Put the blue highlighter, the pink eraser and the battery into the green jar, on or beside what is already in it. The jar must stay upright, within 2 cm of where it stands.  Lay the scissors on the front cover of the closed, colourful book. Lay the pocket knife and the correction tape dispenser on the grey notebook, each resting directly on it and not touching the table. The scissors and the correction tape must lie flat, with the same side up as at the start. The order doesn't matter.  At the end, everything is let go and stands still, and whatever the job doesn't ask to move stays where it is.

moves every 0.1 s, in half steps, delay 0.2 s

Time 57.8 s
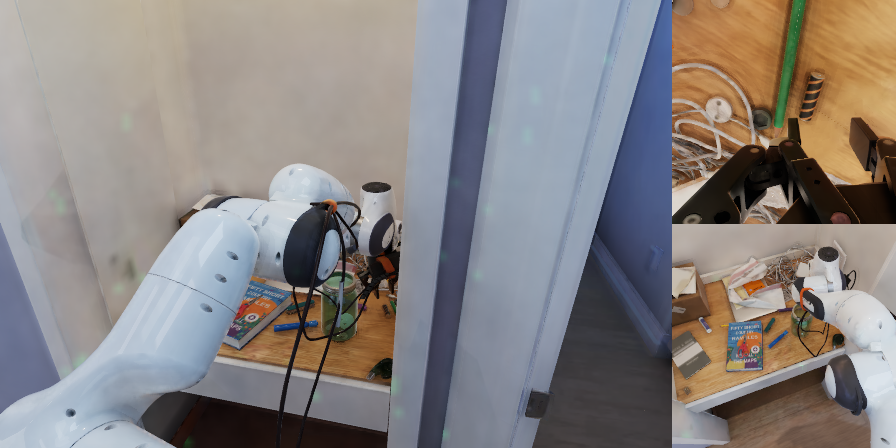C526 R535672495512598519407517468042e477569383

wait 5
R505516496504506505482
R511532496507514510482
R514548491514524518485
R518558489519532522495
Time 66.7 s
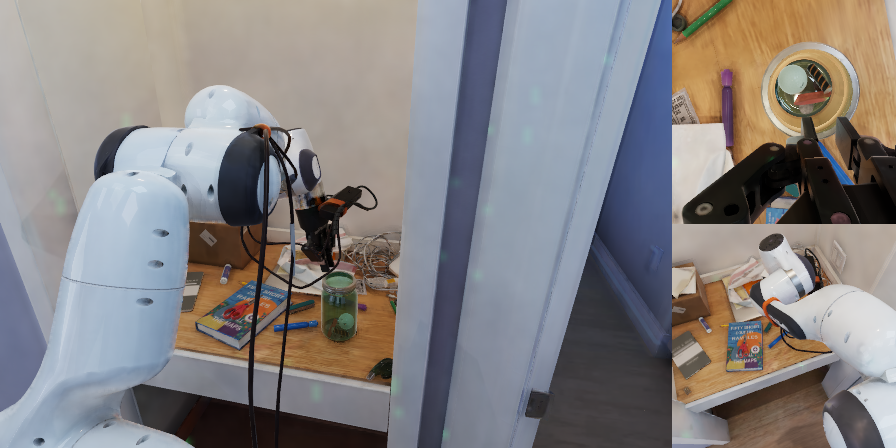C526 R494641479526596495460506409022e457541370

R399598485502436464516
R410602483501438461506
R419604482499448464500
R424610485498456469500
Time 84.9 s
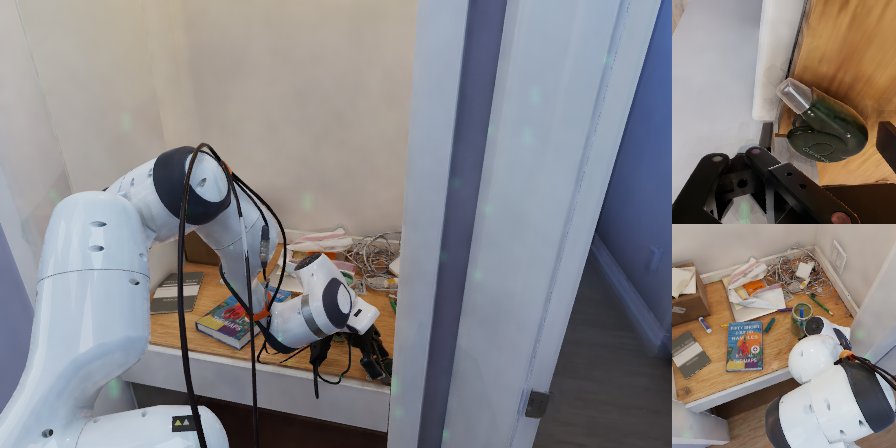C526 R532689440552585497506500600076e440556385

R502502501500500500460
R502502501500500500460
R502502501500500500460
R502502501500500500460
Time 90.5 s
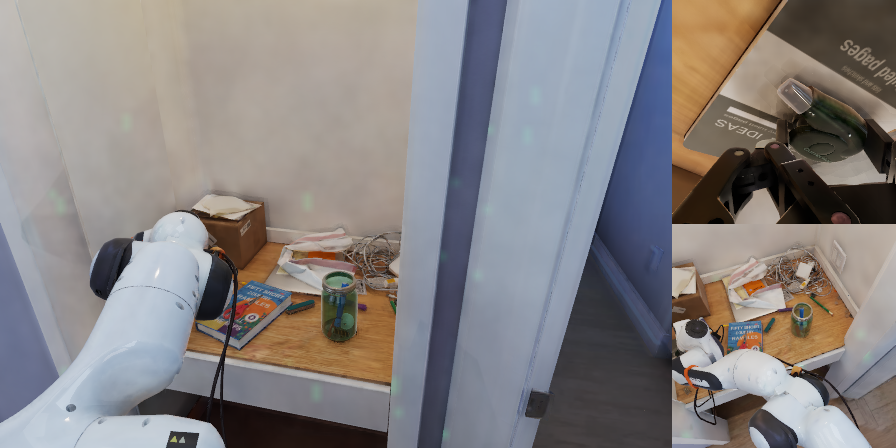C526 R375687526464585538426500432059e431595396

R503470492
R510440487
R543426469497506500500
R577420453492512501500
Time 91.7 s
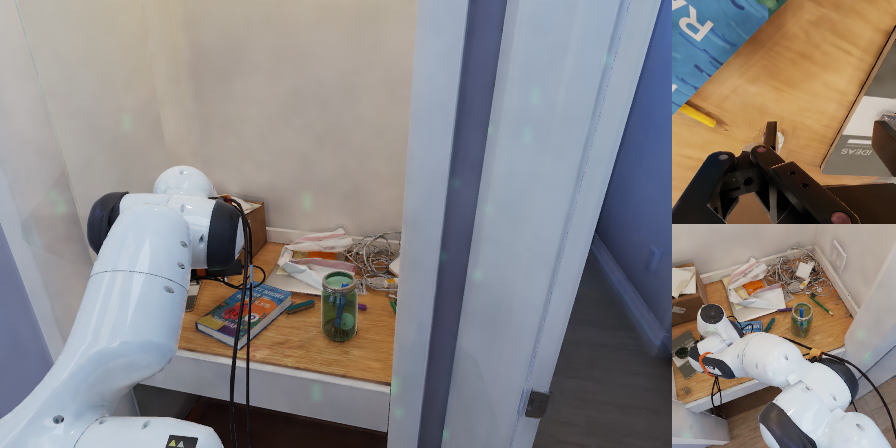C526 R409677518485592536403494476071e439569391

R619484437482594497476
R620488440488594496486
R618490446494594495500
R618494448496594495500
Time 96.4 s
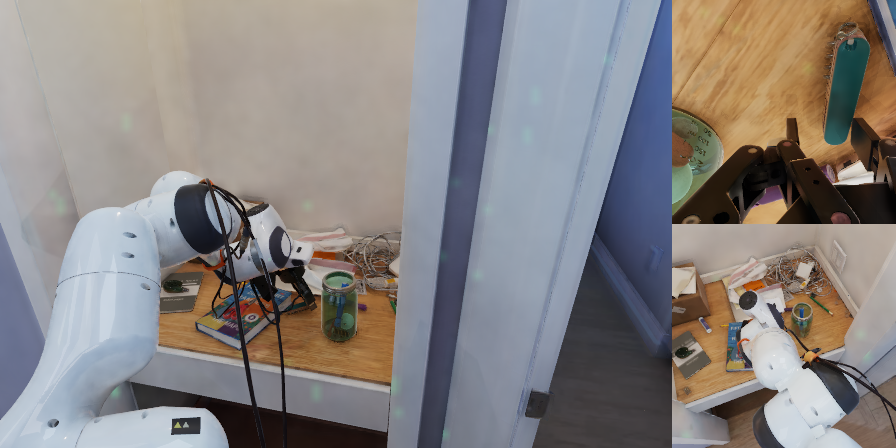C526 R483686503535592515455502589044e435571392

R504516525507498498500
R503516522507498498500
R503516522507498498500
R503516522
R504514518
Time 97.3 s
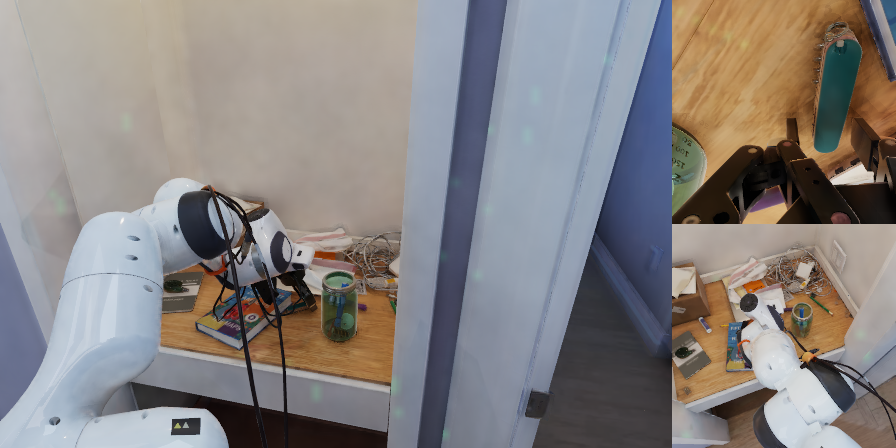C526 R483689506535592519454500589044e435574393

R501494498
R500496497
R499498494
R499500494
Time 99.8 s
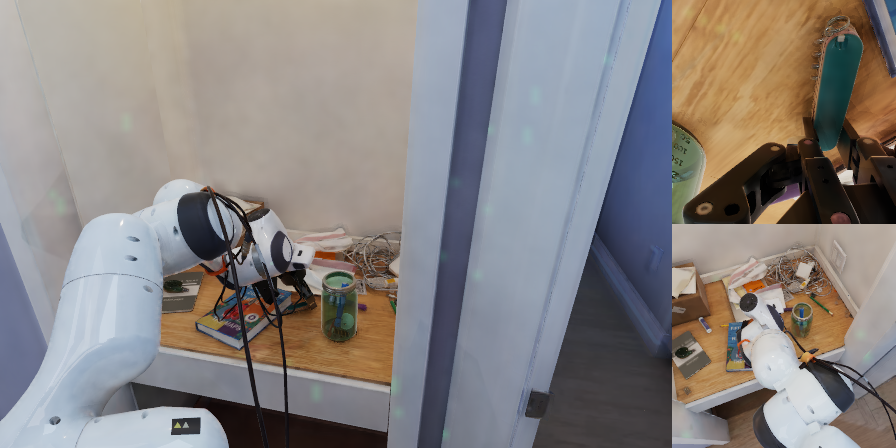C526 R484689506536592518455500589021e435575393

R505446496
R505412486497492500490
R504390475493484500490
R463396463486466502490
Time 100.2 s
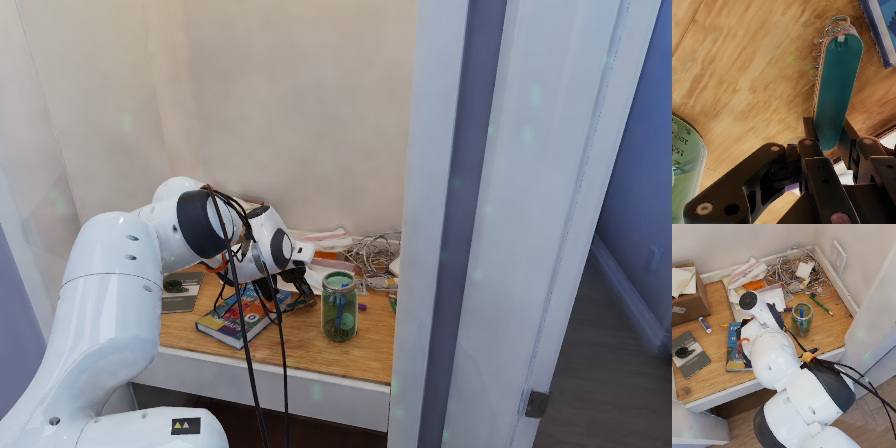C526 R484686506536592519455499589021e435572392

R422412454479452504490
R382442454472430507490
R358464459468412509490
R358480466468400509490
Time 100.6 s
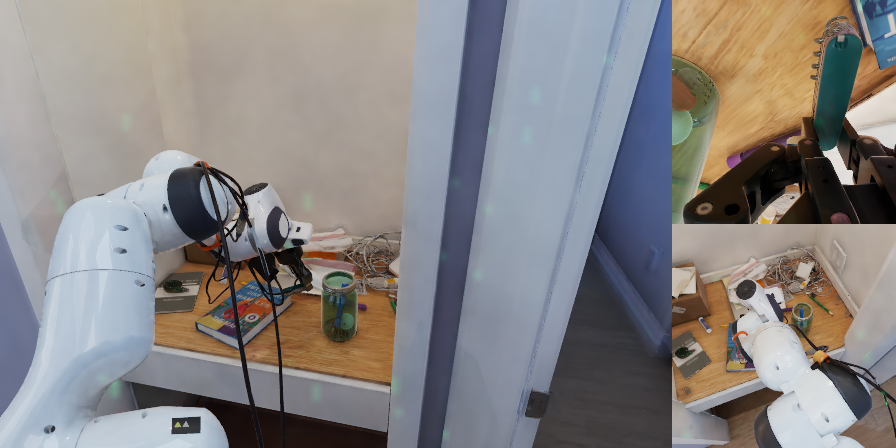C526 R479671504531593518443503582021e435561387

R368486474472394511490
R380490483476390512490
R388492489480388513490
R389494495486388512490
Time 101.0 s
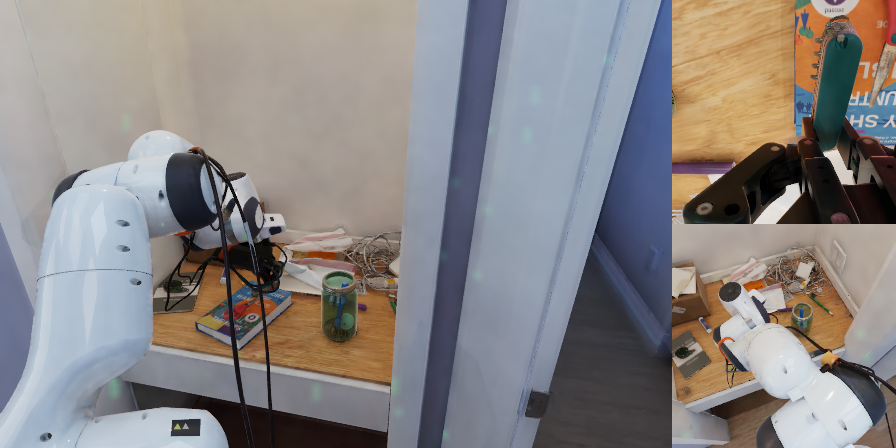C526 R454668499517598514412509546021e435554383

R388496499489388514490
R385498507495390516490
R385500514500390517490
R386504522504390521490
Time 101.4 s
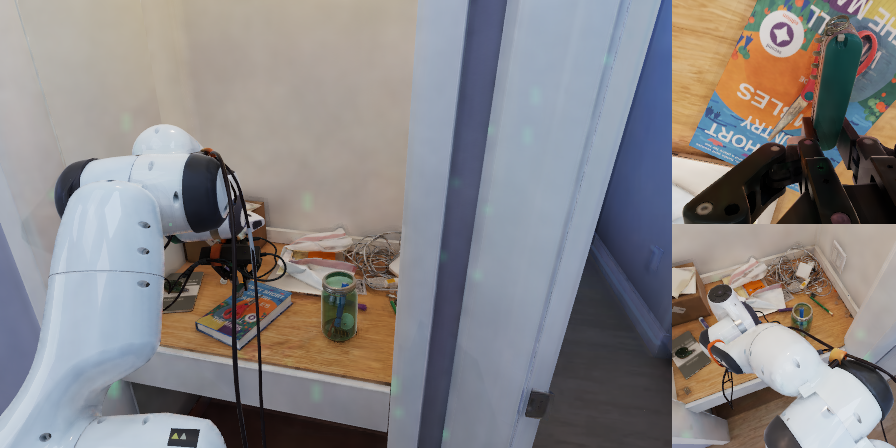C526 R433668496501599510400502492021e439552382

R387510531506392522490
R386520540512394524490
R384526548515394526490
R381532556520396530490
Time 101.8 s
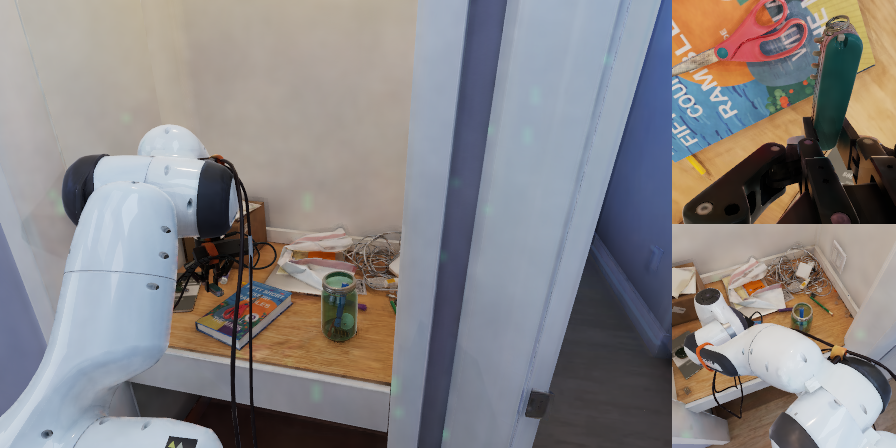C526 R413666494487599506420493440021e441554383

R377536561522398531490
R370546570524410531490
R363554577526418529490
R381572583523442522490
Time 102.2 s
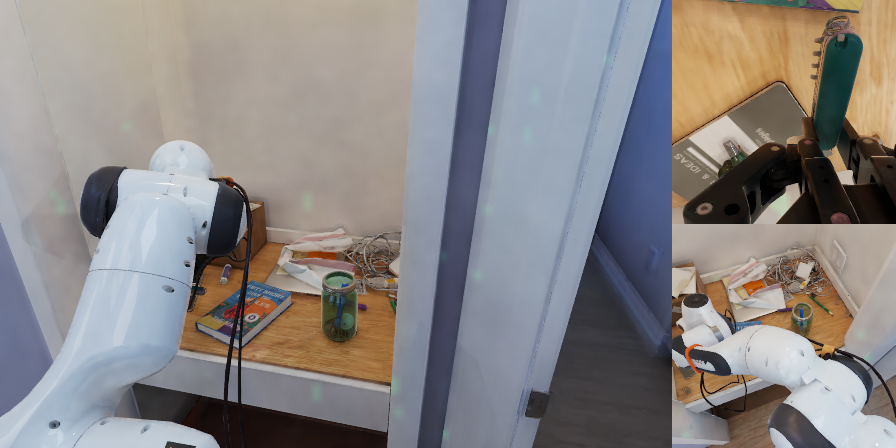C526 R391669495472596501464491407021e441563388

R401588589520460517490
R447590578516480509490
R483586567511490506490
R513566552509498502490
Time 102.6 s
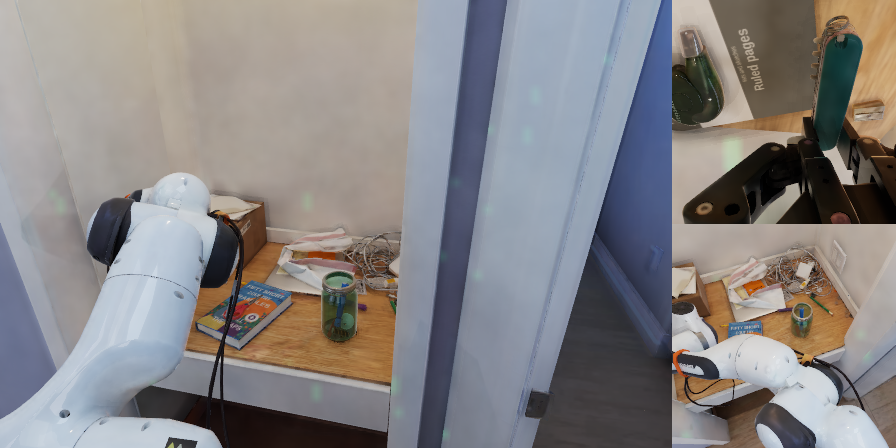C526 R370676500461592497496495400021e436579394

R528546543509500502490
R531526538508502499490
R529516534508502499490
R528512533508502499490
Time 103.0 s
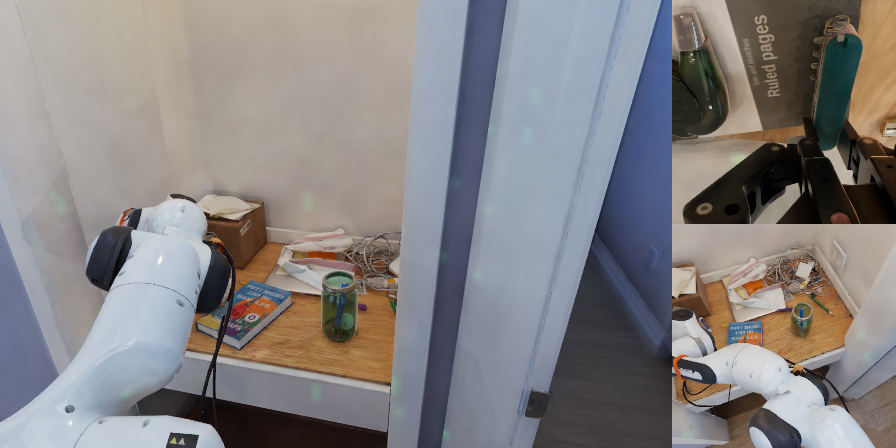C526 R367685502459591497499496400021e431590396

R526514532508502499490
R526514529507502500490
R526514529507502500490
R522514527507502500490
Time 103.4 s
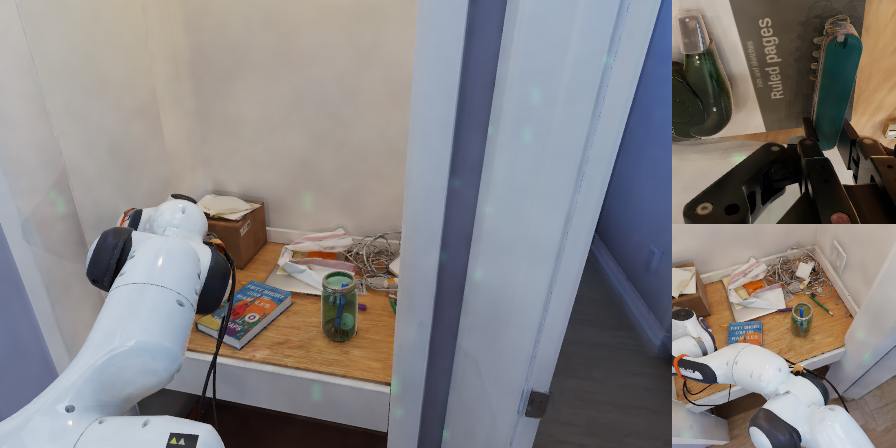C526 R367684503459591498499497400021e432591396

R516512522
R506508515
R497502508
R493498502
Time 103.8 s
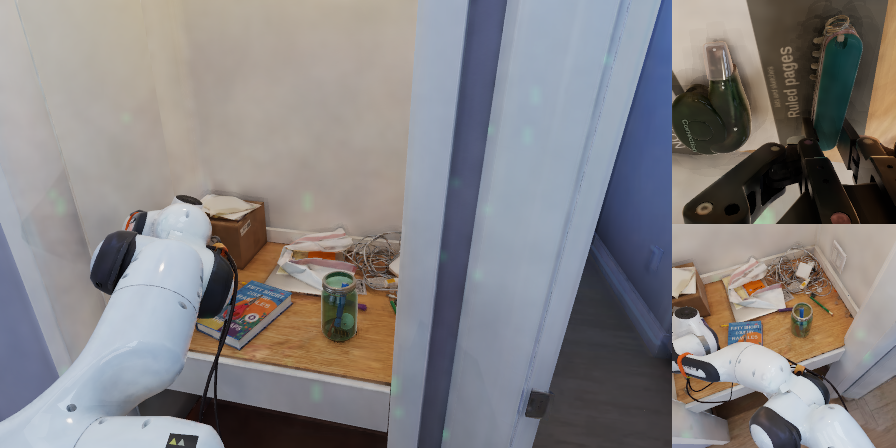C526 R371686506460592500498499400021e432593396

R493496500
R497496498
hold
hold
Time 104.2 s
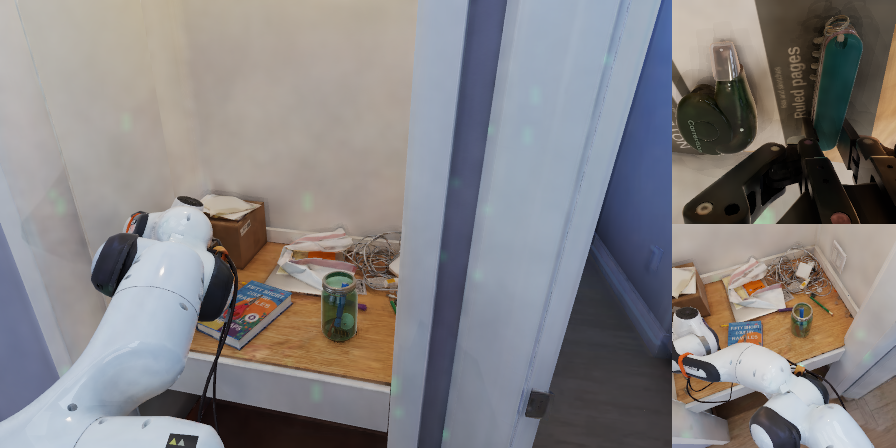C526 R370686507459591501498500400021e432594396

hold
R501500498498500499514
R501500498498500499514
R501500498498500499514
R501500498498500499507
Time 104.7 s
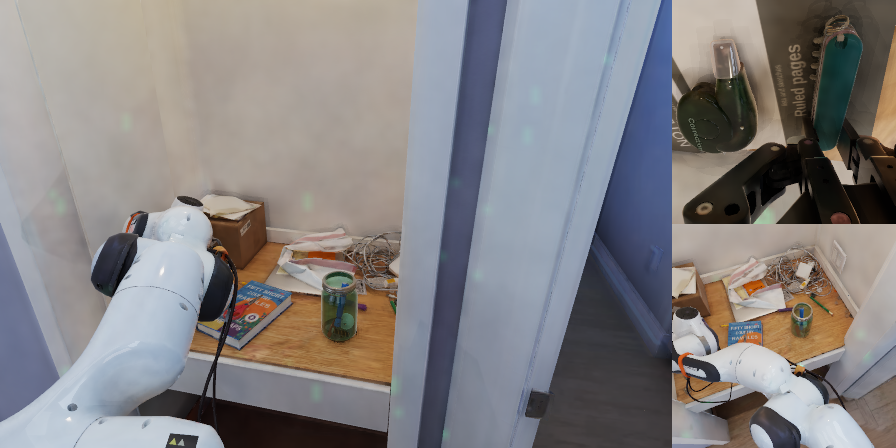C526 R370686507459591501498500400024e432594396

R508468496
R514434495
R516400472
R518378446
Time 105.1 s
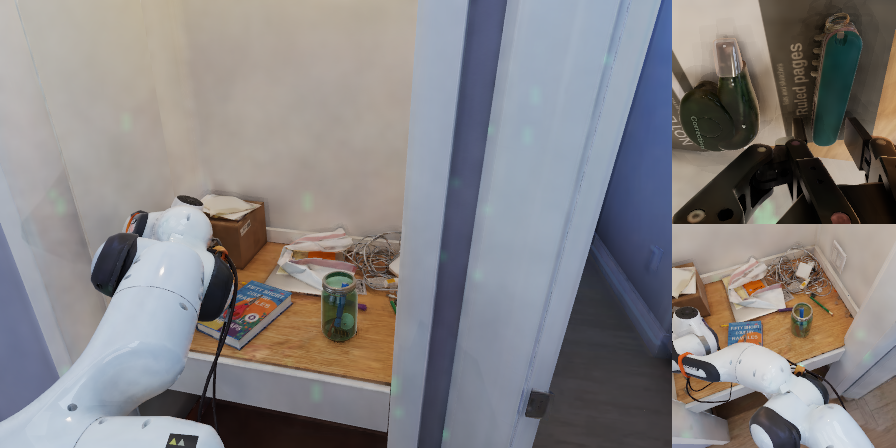C526 R370685508459591502498501400034e432593396

R524390418494500498500
R530410400492502497500
R529448412491502498500
R524478428491504498500
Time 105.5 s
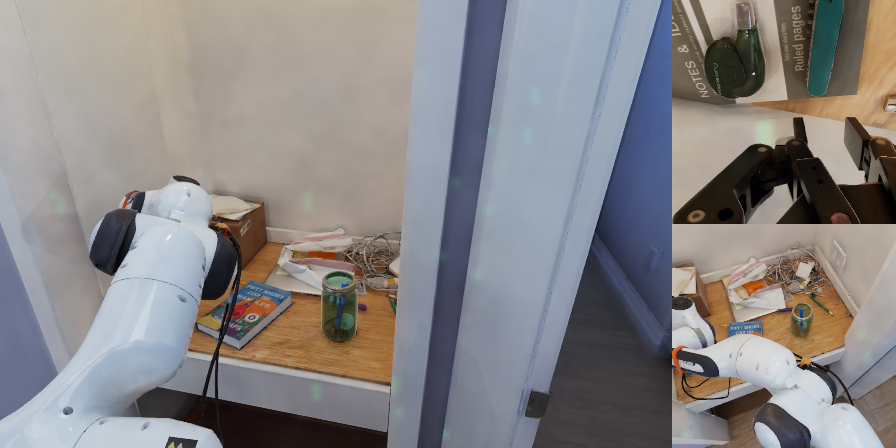C526 R371670506459591503500503400034e436581395

R517496448493506500500
R509502462494506501500
R503500470496506502500
R502496477496506502500
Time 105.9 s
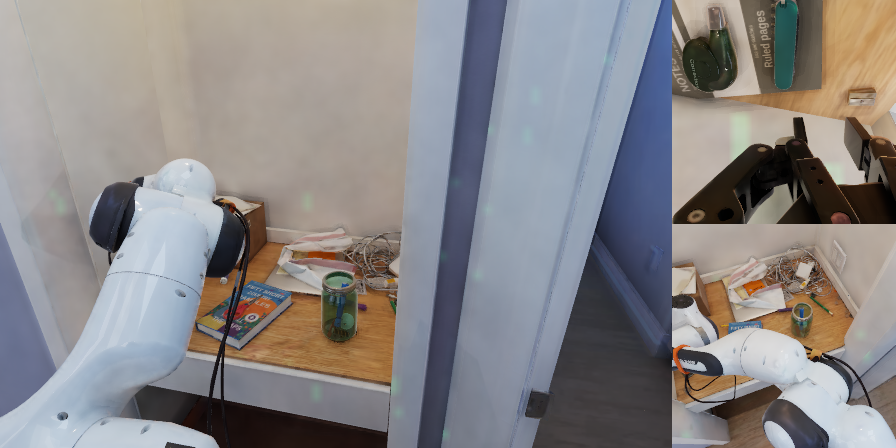C526 R374665499461592501501501400034e440570392

R504494478496504502500
R501500478
R499504484
R496508489
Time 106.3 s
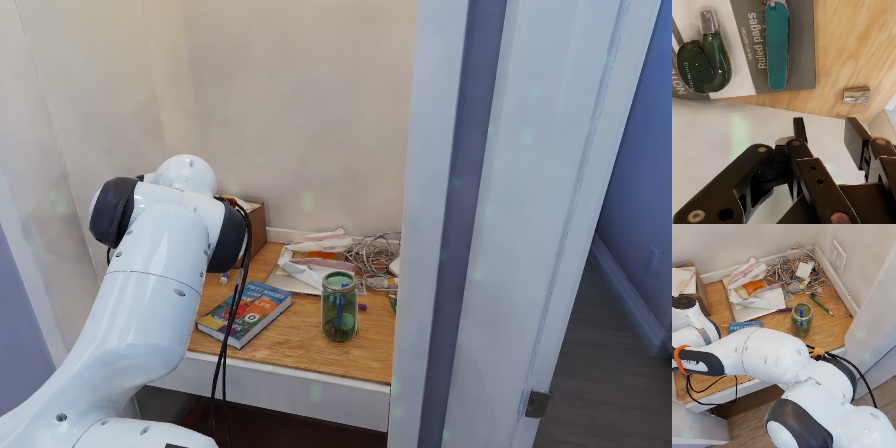C526 R374664498460592501499501400034e441568391

R495506496
R496504502
R496500505
R498500506
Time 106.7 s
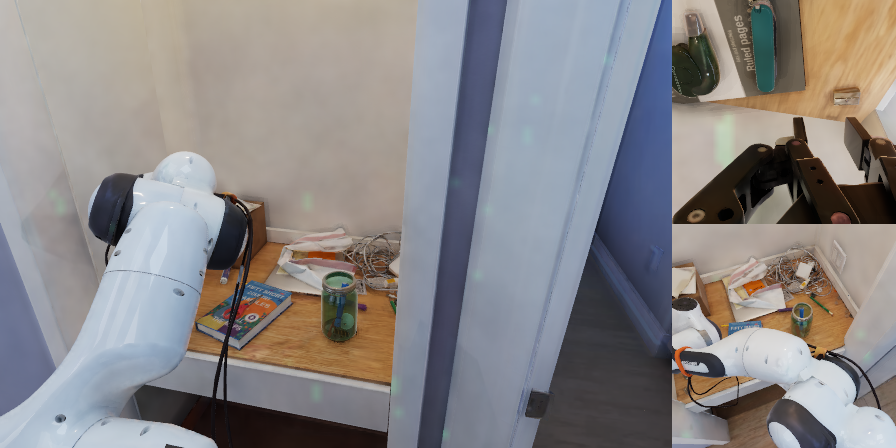C526 R374665495460592500499499400034e442566390

R498500506
R498500506
R499500504
R499500504
R499500504
R499500504
R499500504
R499502504
R498502503
R499504502
R499504502
R499504502
R499504502
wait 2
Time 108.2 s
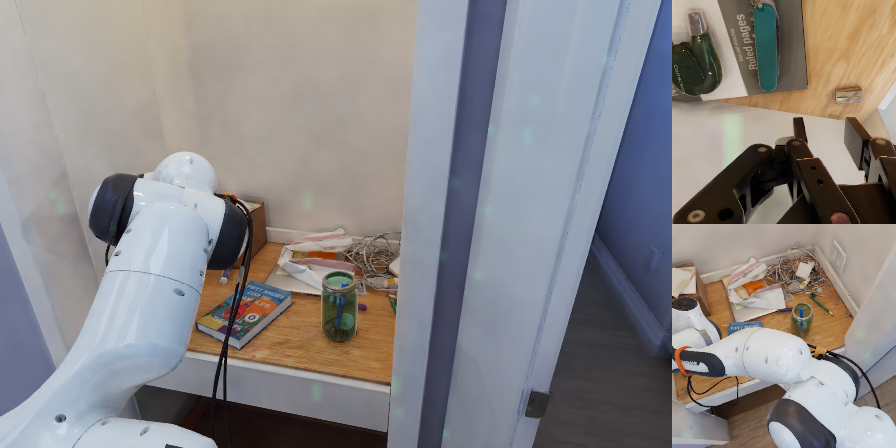C526 R374665496460591501498500400034e442567390

hold
hold
hold
hold
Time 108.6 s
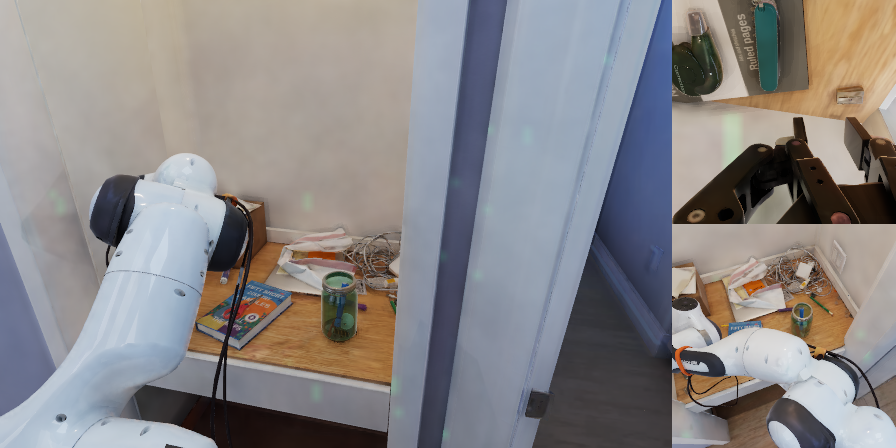C526 R374665496459591501498500400034e442567390

hold
hold
hold
hold
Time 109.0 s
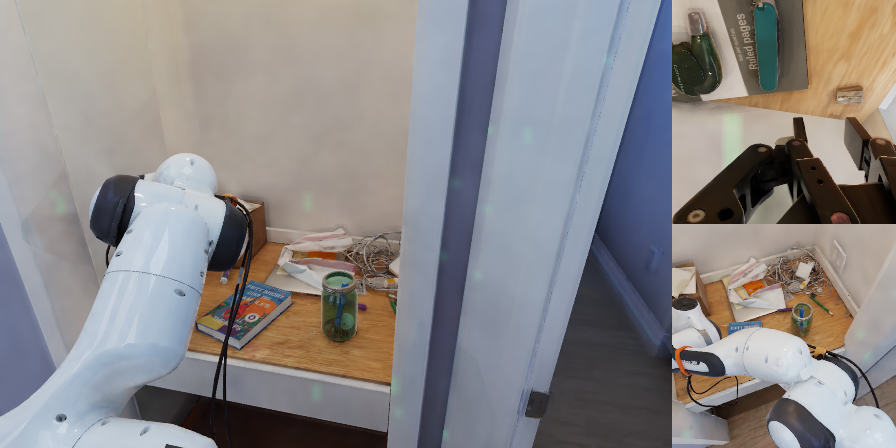C526 R374665496459591500498500400034e442567390

done
